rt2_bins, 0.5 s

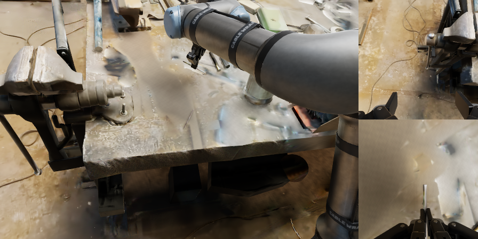R 714 -352 62, 0 0 -100, 66 -75 0, 6. L 375 366 369, 46 -3 -89, 1 -100 3, 87. Camera 76 0 699, 52 -28 -81, -29 -95 14

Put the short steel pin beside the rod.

0 152 101 117 128 129 68 255 128 128 128 128 128 128 1
